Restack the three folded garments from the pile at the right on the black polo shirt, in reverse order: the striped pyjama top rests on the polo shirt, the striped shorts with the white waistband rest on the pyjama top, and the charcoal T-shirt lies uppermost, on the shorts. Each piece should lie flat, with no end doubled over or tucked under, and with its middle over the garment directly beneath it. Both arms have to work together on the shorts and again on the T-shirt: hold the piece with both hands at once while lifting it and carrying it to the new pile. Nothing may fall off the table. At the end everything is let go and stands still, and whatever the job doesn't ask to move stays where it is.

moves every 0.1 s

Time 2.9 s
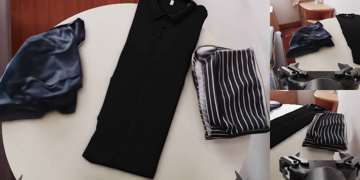C569 R579739289479559578596496529103e580693141 L412737286518557580597504475104e430706142

R500500501499505505495 L513500507502504504500
R501500502499510509495 L527500514504509509500
R499499502500507506500e499497498 L523499511503507506500e479489496
R498499502500507506492e504493497 L522498511503507505491e474488497
R498501501498510509493 L528502513504510509491
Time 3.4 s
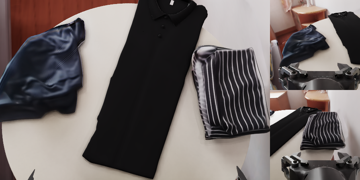C569 R580739290483558580599508515096e578693140 L422737292521554581592518465099e422704142

R498500501499508508495 L525500511504508507494
R498497503500508508491e500498499 L525499512503507506494
R500499503499511510492e501496498 L529498516504509509495e477502511
R498501501499507506495 L525497513504508506500e480501509
R498500501499508507492 L525498512504508507494
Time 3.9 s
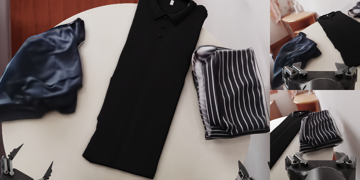C569 R580739290489557582597523498085e574695140 L435738298525552581583533454091e413705146

R499499502499511510493e494503500 L529500515505509510495
R498498503500508508495e506495499 L525499512504508506500
R498500501499507507492 L525499512504508506495
R499500502499510509493 L528500516504509509495
R498498503500508507495e501501501 L524499512503507506500
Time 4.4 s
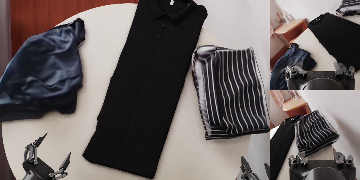C569 R581739291495556583591538480075e569698140 L448738305530550581569548445083e405709156

R498498503500508508492e508496500 L523499512504507507494
R498501501498510509492 L529501515504510509495
R498499502499508507495 L523500512503508506500e496514522
R497497504500508508492e505501502 L522501513504507507494e501516521
R500499503499510509493e509499502 L529501516504509509495
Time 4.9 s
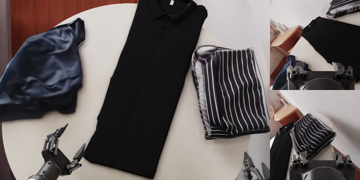C569 R581739293500557582580549466066e570699141 L459738310533549581555559441077e401714166

R498500502499507507495 L525500512503508507500
R498498503500508507492 L524500513504508507494
R499499504500510509493e507502504 L529502515504509509495e503517531
R498498504500508508495e519495503 L524501513503508508500e508516525
R499501502498506506492 L526499514504508507494
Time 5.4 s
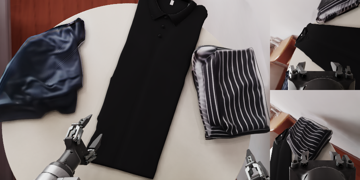C569 R582740294505559581565559452055e572701143 L474738317539549578534571439069e401722182

R499500503499508508493 L529500516505509509495
R499497505500508507495e512501505 L526500513504508507500
R499498505500508507493e518499506 L525500513504508508494e510512526
R498500504499507507494 L529501516504510510494e514514531
R499499504500506506500 L526500513503508506500
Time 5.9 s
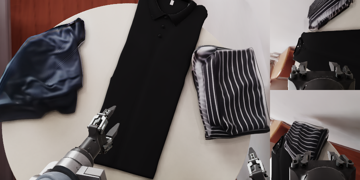C569 R582740295509561579549566443045e575704146 L488738324543549575512580441061e404728198

R500498505500506506494 L524500514504508507494
R500500505499508507495e509507510 L530502515504510509495
R500498506500506505500e514502509 L525500514504508507500
R498499506500505505494 L525501514504507508494e512505528
R500500506500507506495 L530502516504509510495e514505534
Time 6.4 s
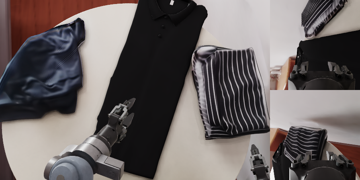C569 R583740298513563577534570437038e576708151 L501739331547551572491584447053e407730213

R499499506500505505500e506506509 L526500513503508507500
R500500506499505505495e511504510 L523500514504508508494
R502502507499505505500 L530501515504510510494
R501501506500504504500 L526500514503508507500
R502502506500504503500 L524501514504507507494
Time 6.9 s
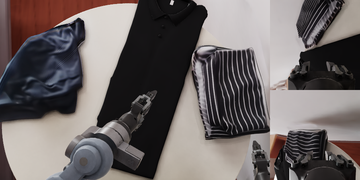C569 R584740301514564575523572434033e578712156 L514739338550553569471585456046e413729230

R501502508500504504500e506507513 L528502516505509510495
R501502507499503503500e508505511 L526501513503508508500
R502501507499502502495 L524501514503508508494
R502501509500503503495 L528502516505510510495
R502502508500503502500 L524500514504507508500
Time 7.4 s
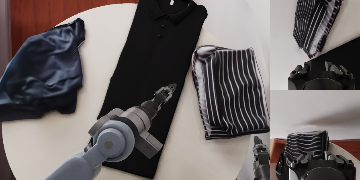C569 R585740304515565574515573433029e580716162 L528739345552555565452582469038e420726245

R501502508500502502500 L524502514503507508494
R502502509500503503500e505506513 L529502515504510510494e512483536
R502502507499502503500e506505511 L524501514504508508500e508482532
R501501507499502502500 L521501514504507507494
R503501507 L522502512503507507495
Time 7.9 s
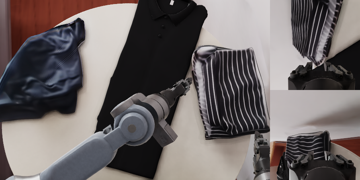C569 R586740308516566573509573432028e581719168 L541740351553559561437576482030e426719259

R502501507500502501500 L521500512503506507500
R502502505 L515501510503505506500e506483522
R501501505500501501495 L512501507502504504500e502483520
R501501503500501501495 L508500507502503504500
R500501503 L508501506501503503500
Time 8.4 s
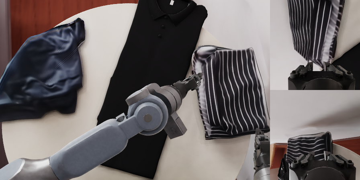C569 R587741311516566573507573432025e581721171 L548740355553561559430571491028e430713268

R500502502499501501500 L509500503501503502500
R500502502 L506500503501502502500e500488512
R500500502 L506500503e499486513
R500501501500500501500 L504499505501501502500
R500501502 L503501504501501503500
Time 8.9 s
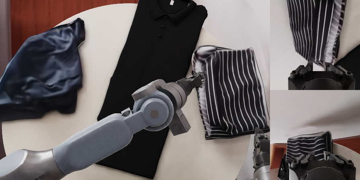C569 R586741311516567572505573431024e581722172 L551740356553561559428569493028e431709272

R501500502 L505500502
L503500501
Le497494504
Le497494504
hold
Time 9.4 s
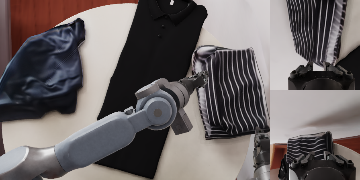C569 R587741312516567572505573432024e581722173 L552740357553562559427568495028e432707274

hold
hold
R503511506 L506510507
R506521513 L513520514
R507525515 L515524516
R506522516 L513522516
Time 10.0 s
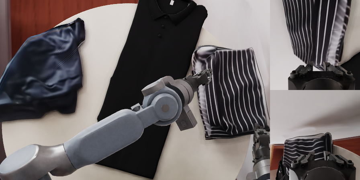C569 R589748317516567573505573432024e581723175 L557747362553561559427568495028e437707275

R504518515 L510518515e512490510
R503514514 L510514512e510488510
R502510506500500500486 L502509508500500501482
R501508498500500500486 L497508501500501500482
R499508495499500500480 L496507497500501500478
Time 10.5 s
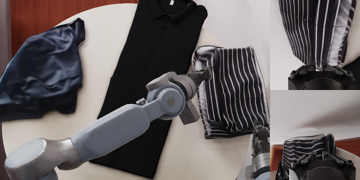C569 R590752321516566574505574433012e581725178 L560750367554560559428569496012e441704277

R499508495498500500485 L496508496499500501486
R499508495498500500492 L497509497498500502491
R499507495498500501492 L497509497498500502491
R499507495498500501492 L497508497499500501491
R500497495 L497498497
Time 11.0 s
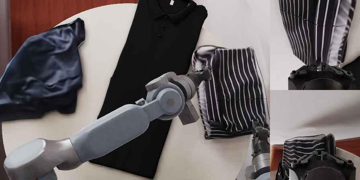C569 R590752321516566573505574432010e581725179 L560750366554560559427569496010e440704277

R500487495 L497488497
R500473498 L497475499e494484511
R501463502 L498464502e493479514
R501473503 L500474502
R501488502 L501490501
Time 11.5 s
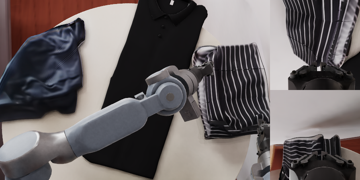C569 R590742320516568572505572431010e584725182 L559740365553561558427568495010e438699281

R500498500
R500498500
R500498500
hold
hold
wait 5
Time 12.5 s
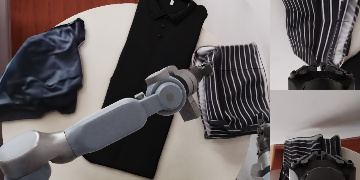C569 R590741320516567572505573431010e584725183 L559740366553561558427568495010e437698281

R487499507 L488498507
R474498514 L475498514
R478498511 L477499513
R479499511500500500492 L479498512
R474500514 L476497514e483490503
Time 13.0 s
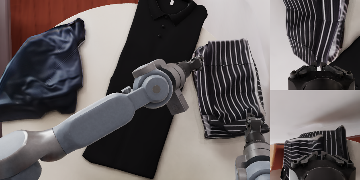C569 R581740325517567572505573431010e582728190 L549740371554561558427568496010e431697281

R468499517 L468498519e480488503
R469501516500500501492 L470500518500500501491
R469502517 L470502516
R467503517e493506527 L468502518
R468503517e494504528 L468501519500500500491
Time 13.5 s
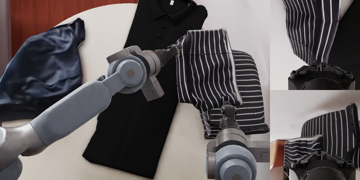C569 R565740334517567572503573432010e577732204 L534740379554561557427568496010e422693281

R468504517499500499492 L469502519
R466505517 L467503520
R466504517 L467503519
R466505517500500501492e490501526 L467503518500500501491
R466505517e491500527 L466503519
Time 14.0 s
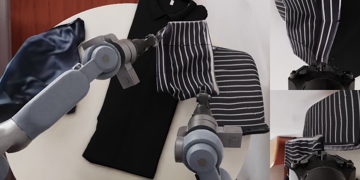C569 R549741343518567572502573432010e570734217 L519741388554562557426568497010e415690280

R480505510 L479502513
R479505510 L479502513
R473505514 L475503515
R465506516 L465504520500500500491
R466509516499500500492e483498524 L466507519
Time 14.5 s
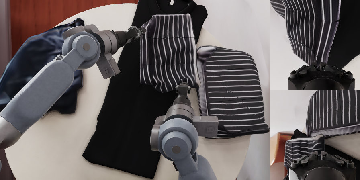C569 R536743350518566572502573432010e563735226 L506742396555561556427568498010e412688280

R467512516e483498523 L467509519
R473511513 L472510515
R480518509 L478518511
R484526508 L484526509
R490534504 L490534504
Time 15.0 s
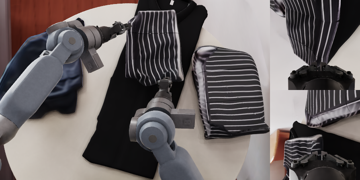C569 R525751356518566573502574433010e557734231 L496750403555561557427568498010e413687281

R496536499 L495537500
R500532498 L500532498
R499528498 L499528499
R499515497499500499514e506499500 L498515498499500500514
R499506495499501500512e507499503 L496507496499500501511
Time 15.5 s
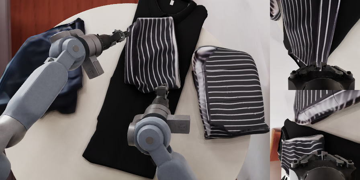C569 R525762356519567572502573432011e557735227 L495760403555561557427568498011e417691281

R497494493500500500516 L493499492499500501515
R493489488499499500509 L493493488500501500509
R493485483500499500509 L492488485500501499509
R493483481500499500505 L491487482499500500505
R494490487 L498492488
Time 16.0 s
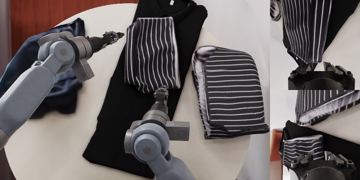C569 R524757349520567571502573431029e559735226 L488756398554562557426567497029e407690277

R495496497e496501496 L505497494
R498502499e496501497 L505502496
R498502499 L503503497
R499502499 L503503497
R498502499 L502503497
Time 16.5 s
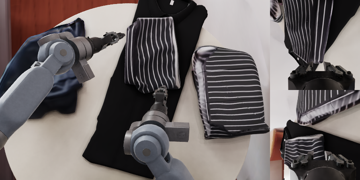C569 R523756349519567572502573432029e558736225 L489755397554562557426567497030e406690276

R498501499 L502502498
hold
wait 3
R504497486 L503494493501500500500
R509494472 L505488485501499500500
R509491473 L504487485
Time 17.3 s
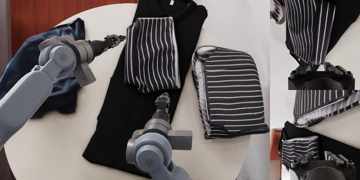C569 R525755341519568571503572431029e560736219 L490753393554562558426567497030e403690274

R513490475500499500505e505502471 L515489483502499500500
R518491473500499500505e506501466 L522492481503497500500
R522492470 L529494476503498500500
R514494482 L518496484
R515494485 L518498486502500500500
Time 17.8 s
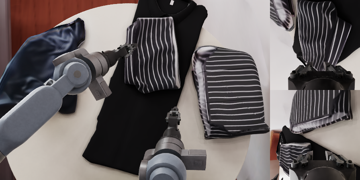C569 R532753329518568571503572430033e564736206 L499749385551559562426568496030e401693271

R520495482 L522500485502498501500
R523495478500499500500e511495467 L532501479502498500500
R515495486e502497476 L525499485
R516495487 L522501485501499500500
R519496484 L524501486502497501500
